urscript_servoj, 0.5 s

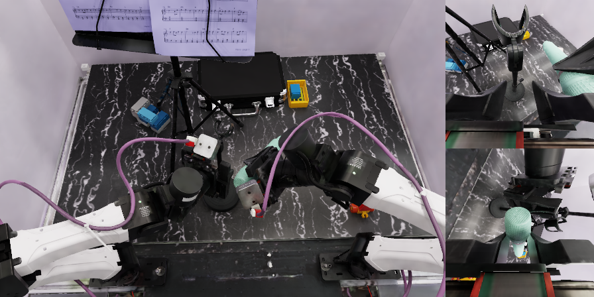R joints 57 61 62 -38 -14 -69, 168 -23 258, 21 77 -60, 64 36 68, 40. L joints -66 55 40 -6 -33 -18, 202 50 223, 82 -49 -31, -49 -87 9, 64. Camera -176 22 945, 51 2 -86, -2 -100 -4
servoj([1.0018, 1.0687, 1.0746, -0.6578, -0.2514, -1.2012]) # right
rq_move(143) # right
servoj([-1.1605, 0.9564, 0.6940, -0.1132, -0.5797, -0.3089]) # left
rq_move(77) # left

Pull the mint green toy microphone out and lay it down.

servoj([0.9514, 1.2229, 0.9905, -0.8481, -0.2775, -1.6011]) # right
rq_move(172) # right
servoj([-1.0964, 1.2896, 1.4222, -1.0616, -0.4542, -0.5461]) # left
rq_move(76) # left
